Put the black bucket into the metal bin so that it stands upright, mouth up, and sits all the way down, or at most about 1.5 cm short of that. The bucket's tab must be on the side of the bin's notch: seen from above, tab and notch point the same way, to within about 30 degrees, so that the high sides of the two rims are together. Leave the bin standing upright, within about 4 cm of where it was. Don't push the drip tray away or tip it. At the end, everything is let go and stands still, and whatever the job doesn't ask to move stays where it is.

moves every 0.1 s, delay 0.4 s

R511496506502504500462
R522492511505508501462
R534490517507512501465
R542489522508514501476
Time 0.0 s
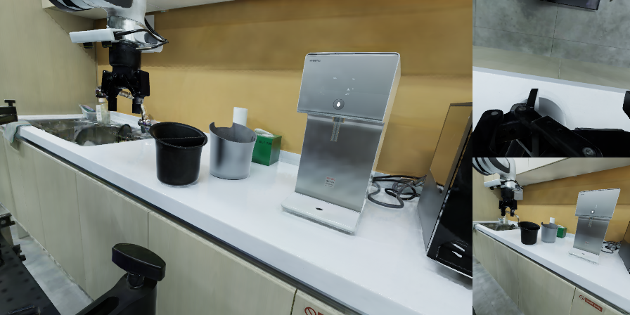C515 R430523404500599488411506545088e387416308

R540490523507514502486
R541494525507514502495
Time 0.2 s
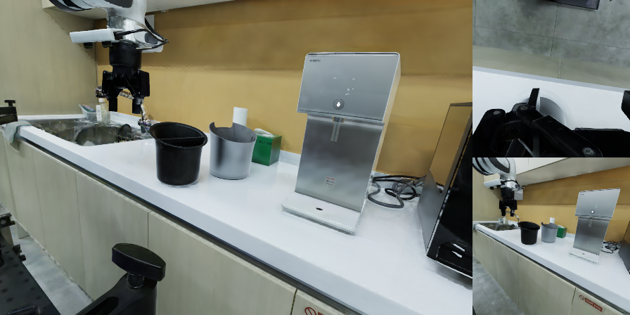C515 R431523405500599489411506546080e387416308

R542497527507514502500
R539499526506513501500
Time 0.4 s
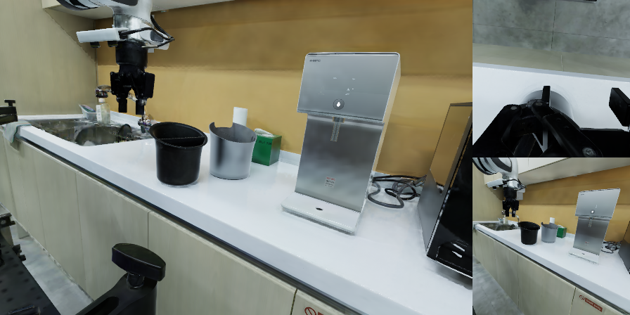C515 R436521406500600492414504550060e387416309

R537502525506513501500
R533504524506512501500
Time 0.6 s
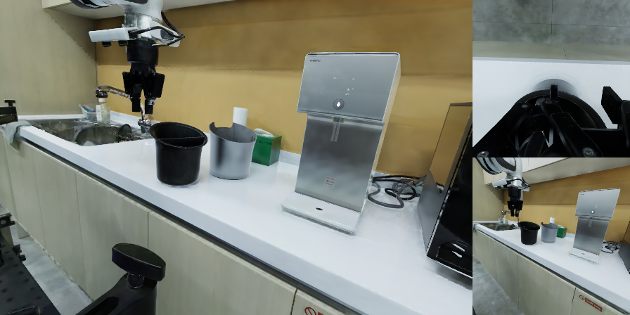C515 R442520408500600496417502556050e389416310

R529504521506511501500
R525504518505509501500
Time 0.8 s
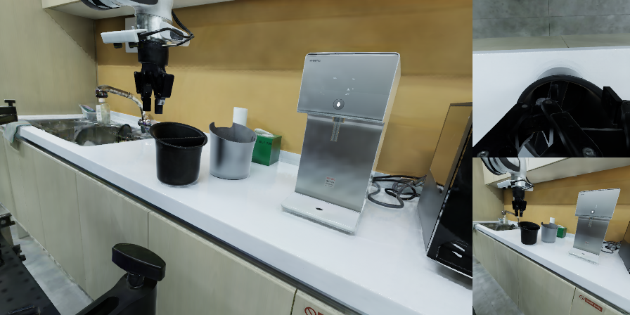C515 R448519411499600500421500561050e391416313

R518502514503507501500
R515501513503507501500
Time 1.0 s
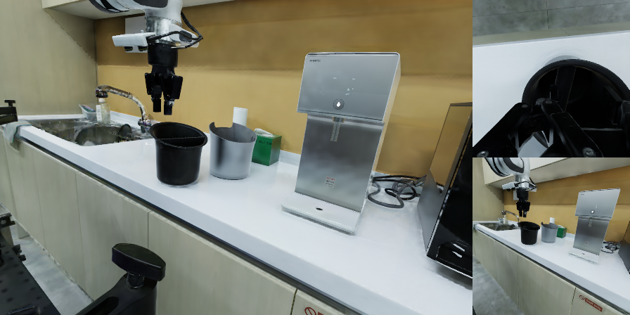C515 R453520414500600503424498565050e394417316

R513501512503507501500
R512501511504507501500
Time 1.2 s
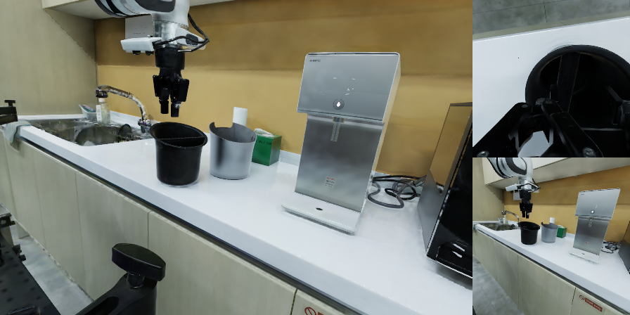C515 R457521417500600505427496569050e395417318

R512502510504506500500
R512502510503506500500
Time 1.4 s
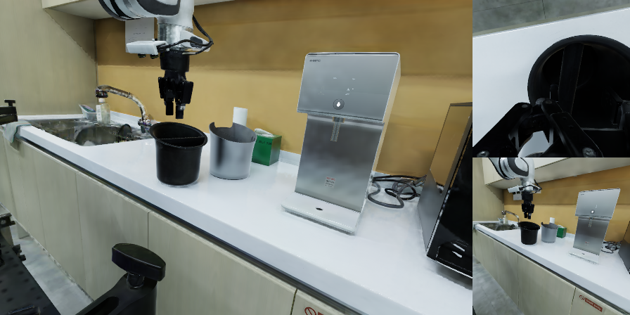C515 R460522418500600507429495570050e397417319

R511502509503506500500
R510502508503505501500
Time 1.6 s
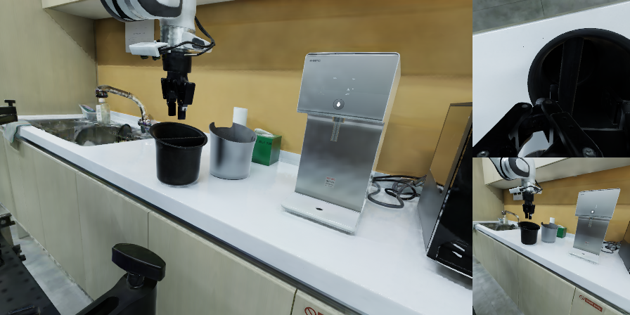C515 R461522419500600508431494572050e398418320

R508501507502504501500
R506499505502503501500
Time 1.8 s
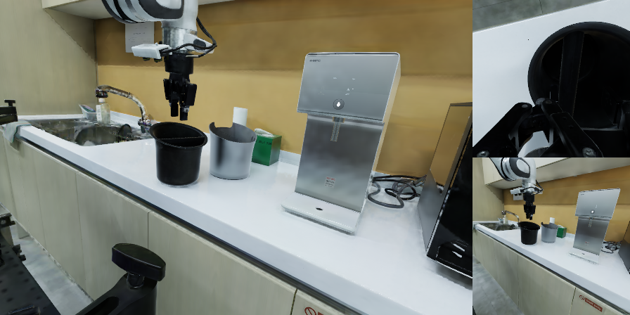C515 R463523420501600509433494574050e398418321

R505498505501503501500
R504497505
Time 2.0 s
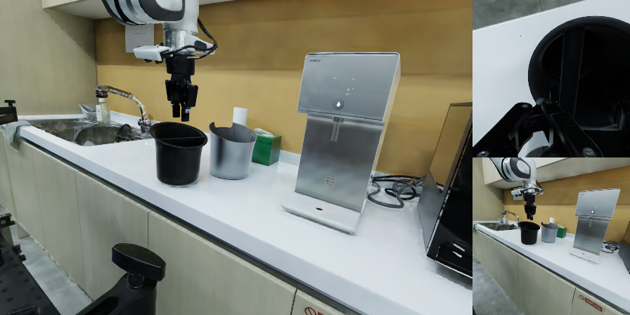C515 R464523421502599510434493575050e399418321

R504497505
R504498504
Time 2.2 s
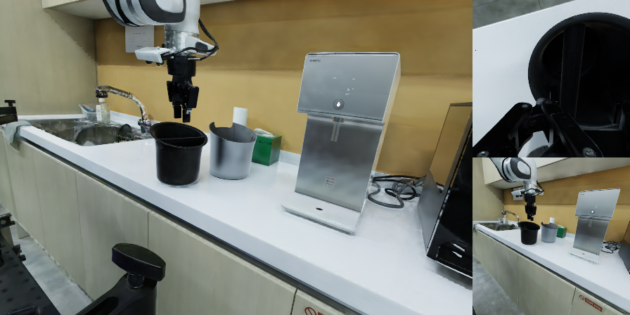C515 R464524421502599511435493575050e399418322

R502499502
R501500501
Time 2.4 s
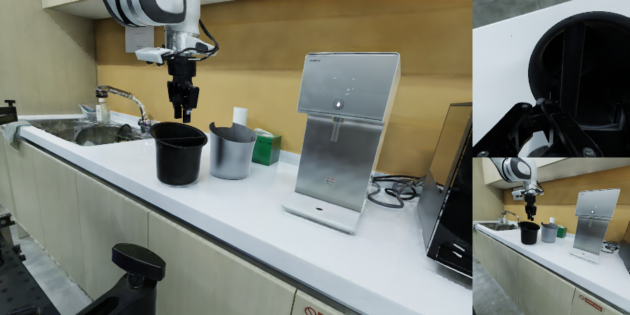C515 R464524421502599511435492576050e399418322

hold
hold
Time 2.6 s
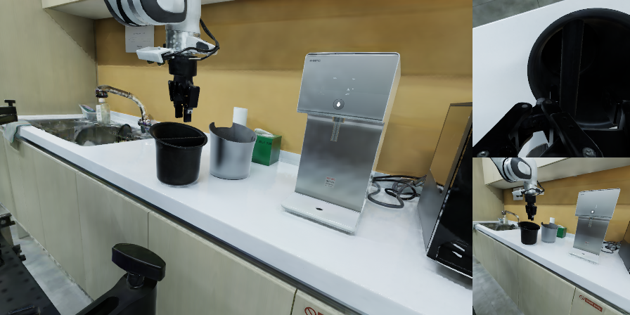C515 R465523422502599512436492576050e399418322

hold
R498500498
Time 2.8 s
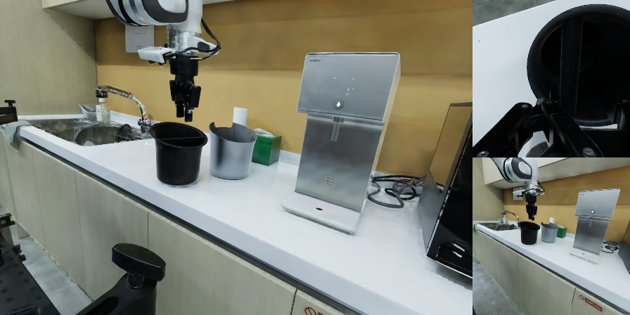C515 R466523422501599512437491577050e400418323

R498500498
R498500499
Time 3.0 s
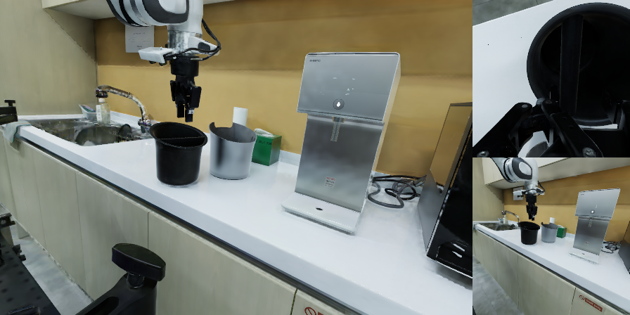C515 R466523423501599512437491577050e400418323

R499499499
hold
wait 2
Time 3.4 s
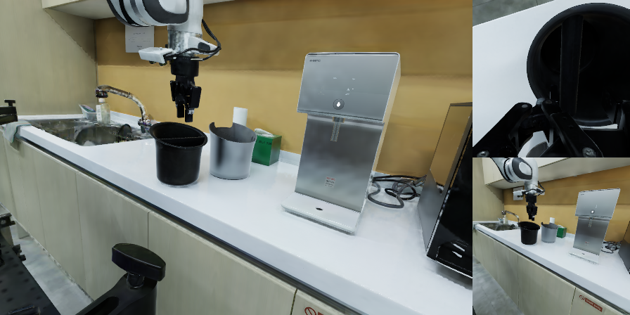C515 R466524422501599512437491577050e400418323

R499512499
R498525498500499500500
R498536499500498500500
R499540501
R499537503502497499500
R499531505502497499500
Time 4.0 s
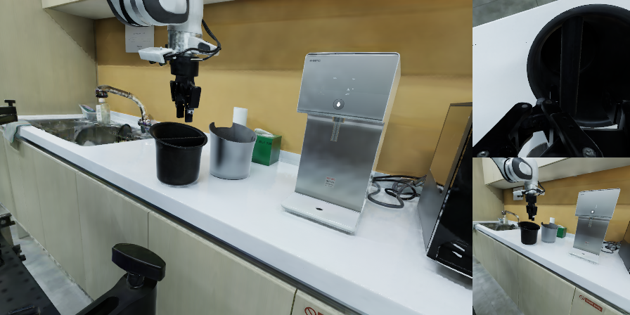C515 R465524422501599511437492577050e400418323

R499524505502497499500
R499519504502497498500
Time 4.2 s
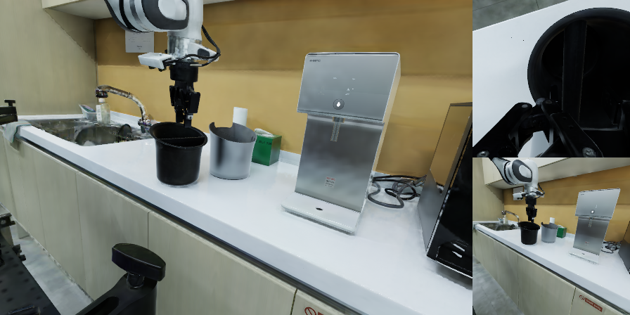C515 R465529421500599510437492577050e401419325

R499516504502497498500
R499513503502497498500
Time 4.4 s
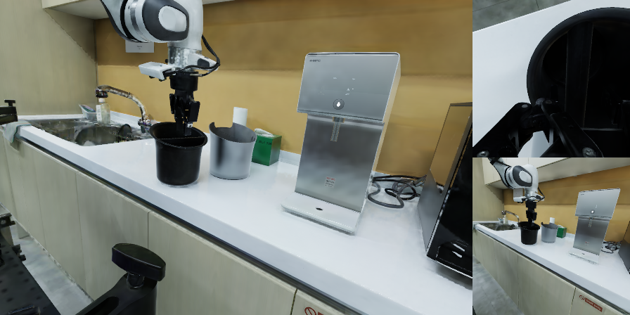C515 R465534422500599510437492577050e403419327

R499513503502497498500
R499513503502497498500
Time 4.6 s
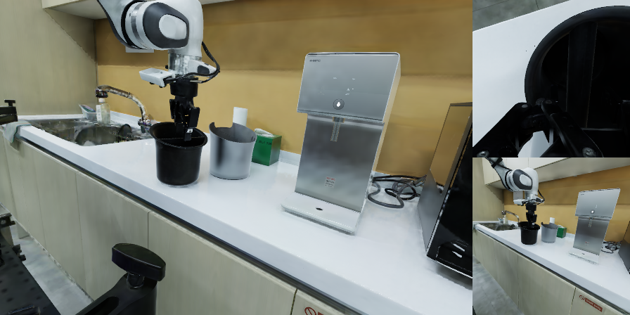C515 R465537422500599510437492577050e404420328

R499512503502497499500
R499511502502497499500
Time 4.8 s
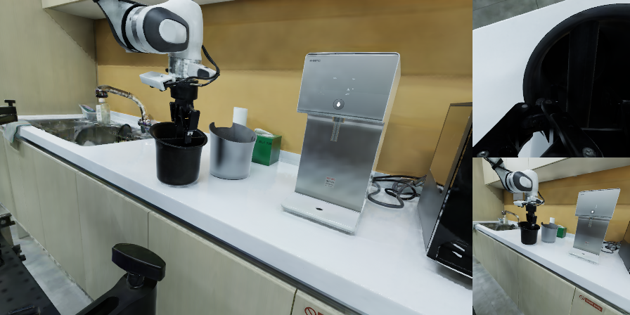C515 R465539422500599510437492577050e404420329

R499509502502498499500
R499507502502498498500
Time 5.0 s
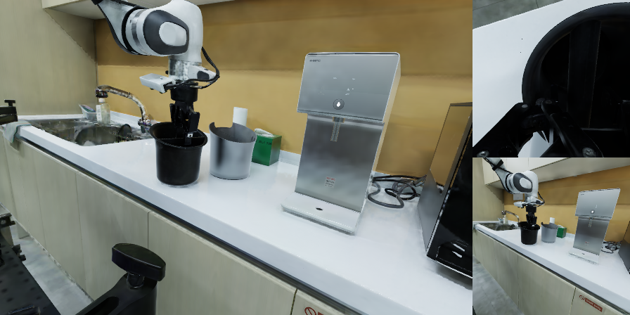C515 R465540422500599510437492577050e405421330

R499505502502498498500
R499505502502498498460
